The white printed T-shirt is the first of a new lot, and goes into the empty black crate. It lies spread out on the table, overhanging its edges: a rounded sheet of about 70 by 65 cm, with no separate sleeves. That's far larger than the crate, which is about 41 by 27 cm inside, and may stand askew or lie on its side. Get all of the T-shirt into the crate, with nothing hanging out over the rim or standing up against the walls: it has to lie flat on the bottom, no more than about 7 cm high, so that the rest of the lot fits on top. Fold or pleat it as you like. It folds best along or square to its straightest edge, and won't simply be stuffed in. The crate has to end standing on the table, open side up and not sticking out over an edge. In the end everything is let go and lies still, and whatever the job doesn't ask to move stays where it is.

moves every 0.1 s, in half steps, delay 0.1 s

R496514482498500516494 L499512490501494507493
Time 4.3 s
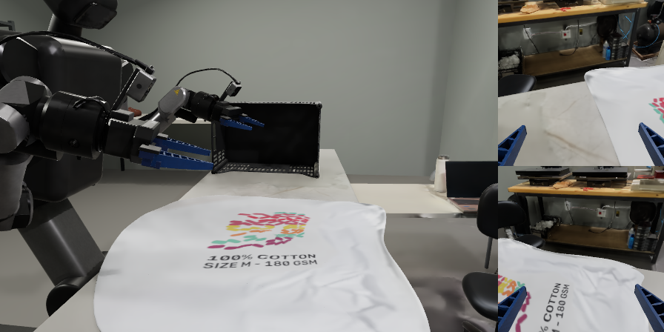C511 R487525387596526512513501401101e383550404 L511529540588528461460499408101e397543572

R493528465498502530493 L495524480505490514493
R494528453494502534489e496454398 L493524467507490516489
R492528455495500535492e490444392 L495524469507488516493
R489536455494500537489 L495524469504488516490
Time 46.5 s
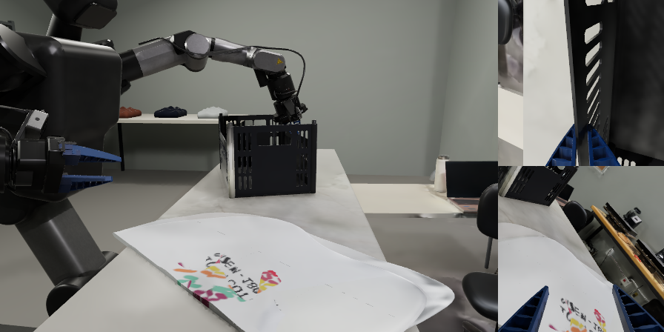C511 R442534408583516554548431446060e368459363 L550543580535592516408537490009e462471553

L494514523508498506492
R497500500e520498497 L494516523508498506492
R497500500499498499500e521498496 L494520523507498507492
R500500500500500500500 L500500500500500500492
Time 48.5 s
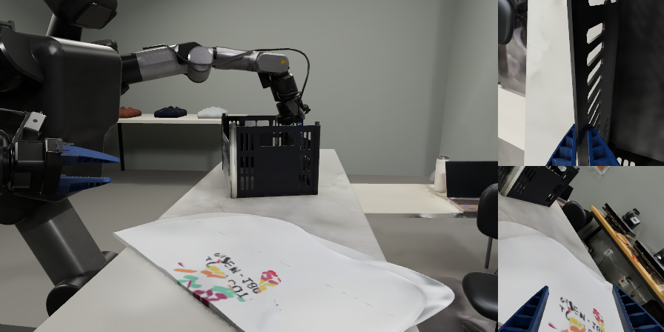C511 R441534408583515554547430446060e371459362 L552543579536592516408538489009e464479550

L500502500500500500520
L500502500500500500520
L499500499500500500516
hold
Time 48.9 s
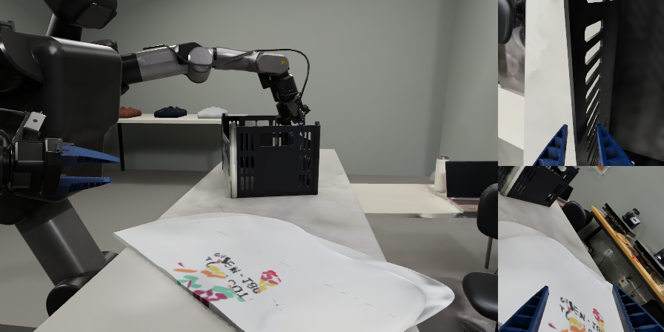C511 R441534408583515554547430446060e371459362 L551544579535592516408537489028e464479550

L503498497
hold
hold
L493478496500500500515
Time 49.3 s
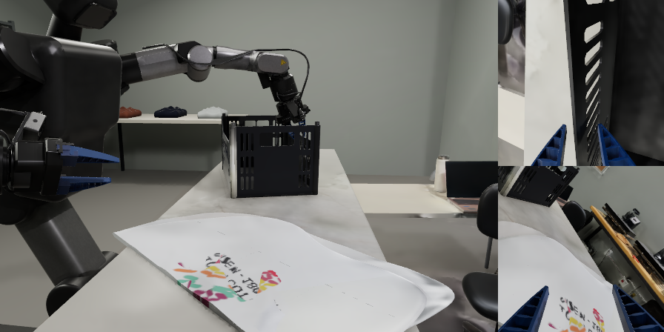C511 R441534408583515554547430446060e371459362 L551544579535592516408537489028e463476551

L487458493500500500515
L479428484499502499513
L469418477499502499506
L458422454494506497505
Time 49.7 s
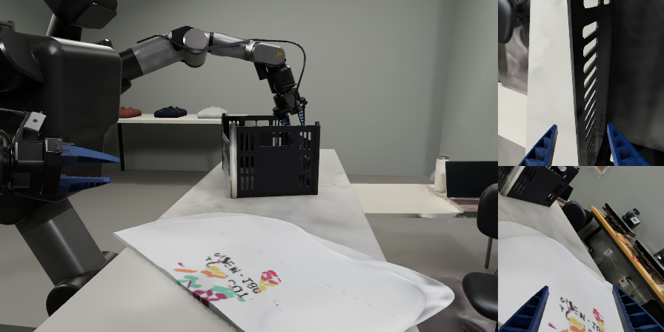C511 R441534408583515554547430446060e371459362 L548535577535592516408537489046e460464553

L450436434490510496500
L450456431489512497500
L457468436489512497500e449450533
L460478441489510497500e454464533
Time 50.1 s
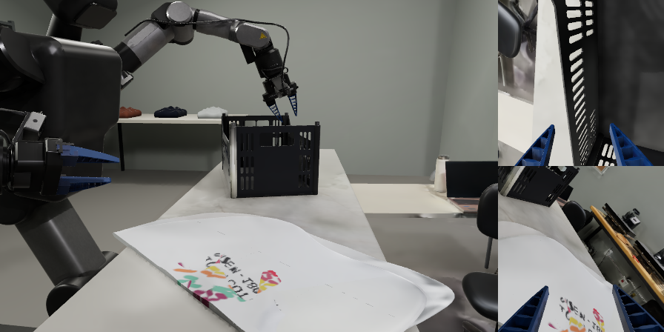C511 R441534408583515554547430446060e371459362 L538524566538592508408538492049e449446557

L461478437487510496500
L459478437490510496500
L460478441492510497500
L458480440490512498500
